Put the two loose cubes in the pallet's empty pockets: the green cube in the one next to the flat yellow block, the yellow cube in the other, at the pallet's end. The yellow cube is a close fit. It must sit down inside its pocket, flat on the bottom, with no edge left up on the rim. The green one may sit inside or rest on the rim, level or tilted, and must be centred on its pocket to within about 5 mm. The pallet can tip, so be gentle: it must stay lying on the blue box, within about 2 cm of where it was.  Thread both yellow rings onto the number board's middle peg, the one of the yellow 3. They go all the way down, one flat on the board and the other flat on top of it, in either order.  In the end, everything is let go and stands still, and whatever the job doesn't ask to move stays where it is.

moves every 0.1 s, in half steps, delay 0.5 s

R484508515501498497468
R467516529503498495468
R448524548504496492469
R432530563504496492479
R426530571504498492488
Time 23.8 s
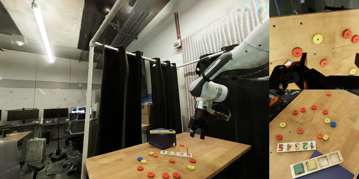C491 R588552413468595497414470459083e621446304

R424532578503498491500
R424532580503500491500
R423532583503500491500
R421534583503500491500
R422534585504500492500
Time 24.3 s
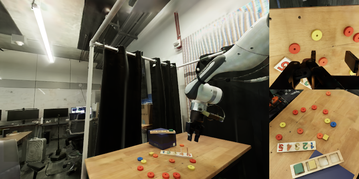C491 R582555417471596498414473456052e618446309

R421534583504500492500
R422534585506498492500
R421532583506498492500
R419532584506500492500
R419532584505500490500
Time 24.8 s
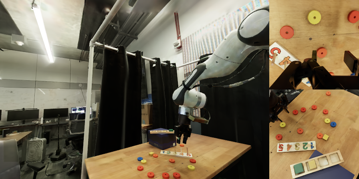C491 R569561428477597500414480452050e609445323

R419534584505500490500
R422534585505498490500
R424534586507498489500
R425534588507498487500
R427534588508498487500
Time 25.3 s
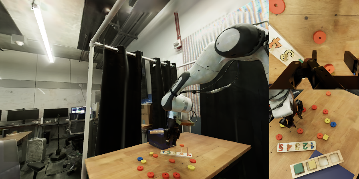C491 R556567440482598502415486449050e599449337

R429534583507498487500
R435532575507498489500
R445526565505500490500
R455520558505500490500
R463514549504500492500
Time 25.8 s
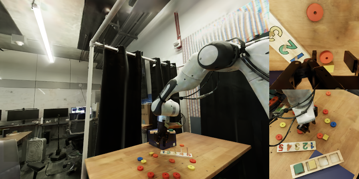C491 R542573452486599504416491447050e588455349

R472512538502500493500
R478512530502502493500
R484512524502502493500
R486510521500502494500
R485510519
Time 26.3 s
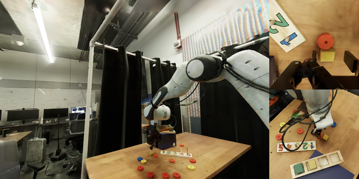C491 R532579462490599507417496445050e580463357

R485510519
R486508517
R490504514
R493500511
R495496510
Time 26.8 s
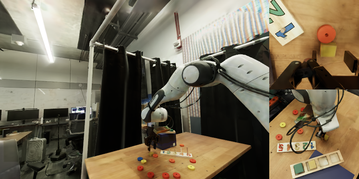C491 R529582465492599508417498444050e577467360

R496494508
R496494508
R497498505
hold
hold
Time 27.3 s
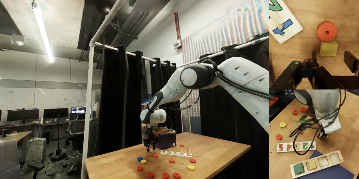C491 R528584467492599508417498444050e576469362

hold
hold
hold
hold
hold
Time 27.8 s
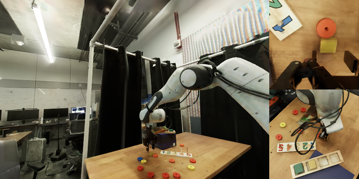C491 R527583468494600508416499445050e575470362

hold
hold
hold
R506502492497500497500
R510506486494502495500
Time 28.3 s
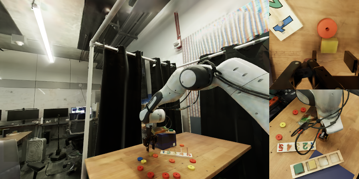C491 R527584468494600508416499445050e575470363

R509506489494504495500
R505510494
R501514497
R500518500
R501522502
R499520503
R497516505
R497510505
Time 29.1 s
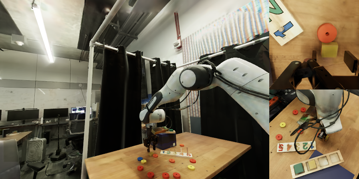C491 R528585466496600505416500446050e575470363

R495506506
R496504508
R496504508
R496504508
R496504508
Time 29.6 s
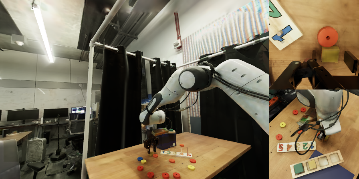C491 R529587465497600504416500446050e574471363

R497504505
R497502503
hold
hold
hold
hold
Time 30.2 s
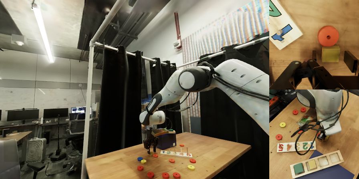C491 R529588466497600505416500446050e574471363

R499500498501500502460
R499502498501500502460
R499502496500500500460
R499504496500500500462
R501504496498500501470
R501504496498500501470
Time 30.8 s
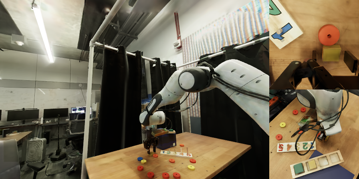C491 R528588466497600505415500447050e574472364

R501504496498500501470
R501504496
R501504496
R501504496
R501504496
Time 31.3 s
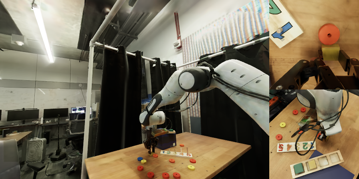C491 R528588467497600506415500447031e574471364

R501504496
R501504496
R501504496
R501504496
R501504496
R501504496
R501478497
R502452499
R507408515499510503490
R511366530499518504490
R519336548500526506490
R526324557500530508490
R527326561500534508490
R526332563500534508490
R526350569498540507490
R527366580499544509490
R530412591499548509490
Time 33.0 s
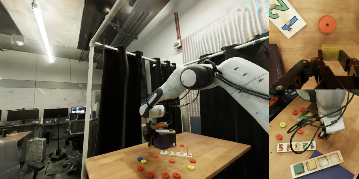C491 R529573471495600505411497454031e576469363

R530454602499550509490
R521486581499536504490
R516508577499532503490
R511512570501530502490
R512506565501530502490
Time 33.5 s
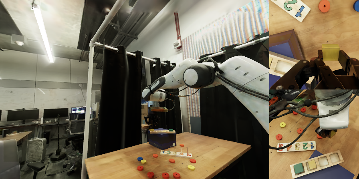C491 R534545481488599506403490477031e581468364

R514500558501526502490
R512498546503520501490
R509498535502514499490
R506498525502510499490
R505496522501508497490
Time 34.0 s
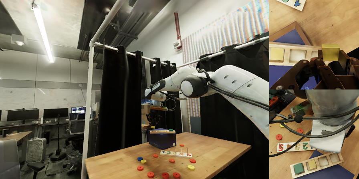C491 R539546494484599507401484501031e581477373

R505496522503506497490
R507496521504506499490
R507496521504506499490
R506490519504506499490
R506484519506504498490
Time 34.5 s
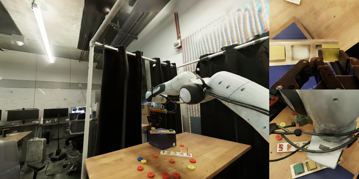C491 R540550499483598507402482511031e582483377

R503482518506504498490
R503480518506504498490
R503480518506502498490
R503480518506502498490
R504484513
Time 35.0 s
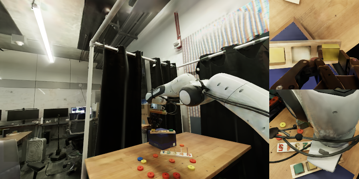C491 R540553500483598506403482514031e582485379

R502490508
R501496502
hold
hold
hold
hold
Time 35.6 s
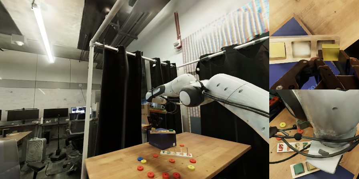C491 R541550502483598509403482515031e582486379

hold
hold
hold
hold
hold
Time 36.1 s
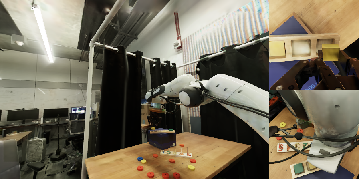C491 R541550503483598509403482515031e581486379

R502508499
R502516499500502500490
R504516499
R502516499
R503512501
R501508502
R501506502
R501506502
R501508502
R500506500
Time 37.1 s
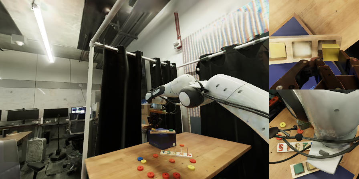C491 R541552503484598509403483515031e581486379

R499504498
R499502496
hold
R501498496
R501498496
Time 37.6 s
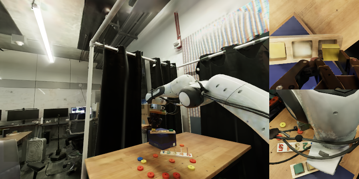C491 R541553503484598509403483516031e581486379

R501498497
hold
R501500497
hold
R499504498
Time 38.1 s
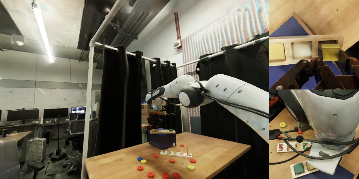C491 R541554503484598510403482516031e581486379

hold
hold
R500502500
hold
R503502501
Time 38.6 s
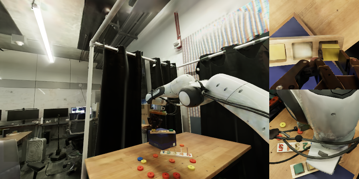C491 R541554503484598510403482516031e581486379

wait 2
R502502499
R504502499
R504502499
hold
R502502499
hold
R502502499
R502502499
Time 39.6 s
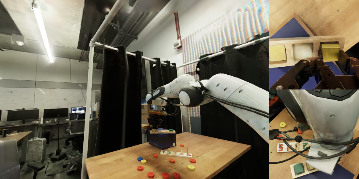C491 R542554503484598510403482516031e581486379

R500502500
R500502500
R500506500
R500508500
R500506500
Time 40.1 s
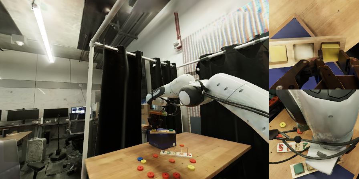C491 R542555503484598510403482516031e581485379

R498504501
hold
hold
R498502501500500500514
R498502501500500500514
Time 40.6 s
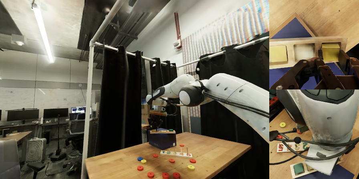C491 R542555503484598510403482516031e581485379

R498502501500500500514
R498500501500500500508
hold
hold
hold
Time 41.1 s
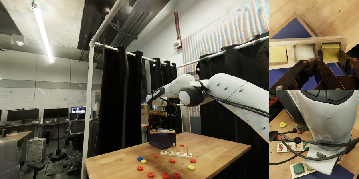C491 R542556503484598510403482516034e581485379

hold
R500474500
R500450500
R485426471499500498500
R471414440
R463434415496502495511
R464462398493504492511
R470488390493506490510
R486500414495508491500
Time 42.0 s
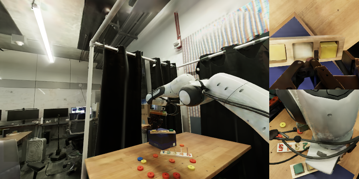C491 R541553503483598511403482515044e581484377

R490512419497508490500
R490516419500508492500
R483520413500508492500
R488514426500508492500
R484512423500506492500
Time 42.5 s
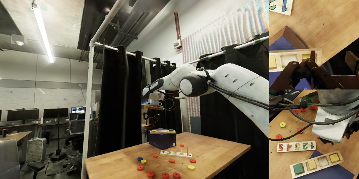C491 R531543490483598509403482513056e579474369

R484512421501506491500
R480514414501506491500
R486510429502506493500
R484510428502508493500
R483510426502508493500
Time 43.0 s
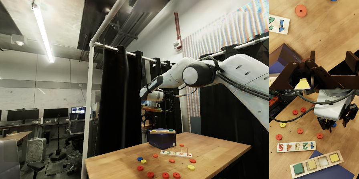C491 R525546477485599508402484514056e578466359

R479514419502508493500
R484510434502506493500
R483510432502506493500
R480510429502506493500
R474512422502506493500
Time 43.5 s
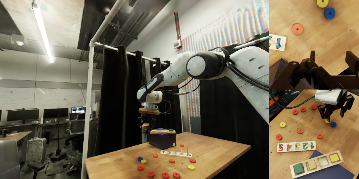C491 R519549463487599507402486515056e578461352

R479508438503506495500
R477508434503506495500
R477508432503506495500
R472510423502506493500
R479506438503506495500
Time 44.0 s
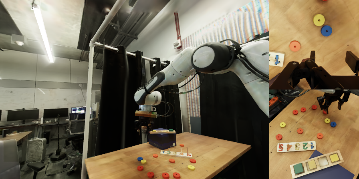C491 R513553450490599507402489516056e579457345

R476506436503506495500
R475508434505506494500
R471512427505506494500
R476508443505504494500
R475508439505504494500
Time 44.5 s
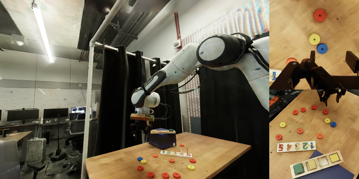C491 R506556437491599506402490516056e580454340

R472508437505506494500
R467510428505506494500
R474506443503506497500
R473506441503506497500
R473508441505506494500
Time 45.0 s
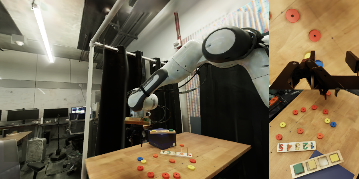C491 R500560423493600506402492516056e580453336

R468510432505506494500
R473506446505504496500
R472506444505504496500
R471508442505506496500
R467510433505506494500
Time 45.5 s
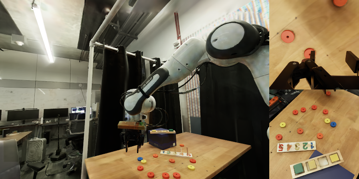C491 R493563411495600505402494517056e580452333

R473506446505506496500
R470508444505506496500
R468510443505506496500
R463514436505506494500
R468512451505504496500
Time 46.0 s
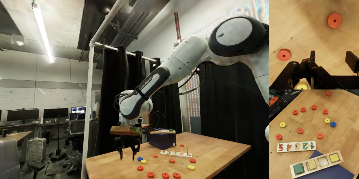C491 R487566398497600505402496517056e578452331

R466514452505504494500
R468516458505506494500
R469518460505506494500
R468516464505506496500
R471512473505506496500
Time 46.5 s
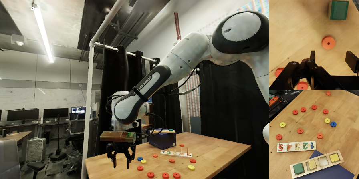C491 R481569384498600505402497518056e577452328

R474514485507506496500
R477514493507504496500
R477514499508504498500
R477514501506504498500
R477514501506506498500
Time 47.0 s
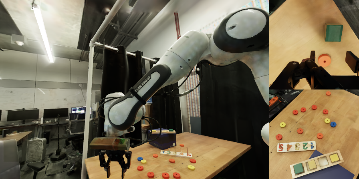C491 R476572373499600504402499518056e575453326

R479512500506506498500
R477512501506504498500
R480508502506504498500
R481504506506504498500
R482502510506504498500
